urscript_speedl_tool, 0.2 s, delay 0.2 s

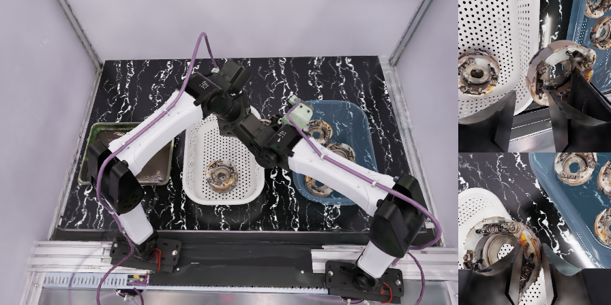R 99 772 459, 32 59 74, 82 23 -53, 24. L 6 749 472, 32 89 34, 94 -34 3, 41. Camera 973, -4 88 48, 100 4 0

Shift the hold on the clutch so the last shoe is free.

speedl(in_tool([-0.003, 0.005, 0.005, -0.03, 0.00, -0.03]), a=5) # right
rq_move(255) # right
speedl(in_tool([0.000, 0.000, 0.000, 0.00, 0.00, 0.00]), a=5) # left
rq_move(133) # left
